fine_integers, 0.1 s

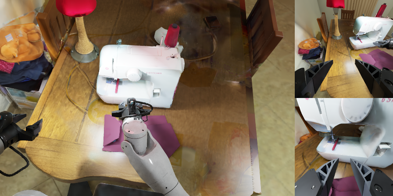R 512 72 139, 83 23 -52, 27 -96 0, 32. L 322 380 247, 80 -17 -57, -15 -99 8, 72. Camera 3 2 1039, 53 0 -85, 15 -98 10
51219,7167,13893,-26043,-3546,-14691,3224,32238,37964,24708,26614,-1545,13809,7205

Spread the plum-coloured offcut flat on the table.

49883,42,15485,-25896,-4006,-14466,4938,37199,32824,19781,26867,1718,13222,5923
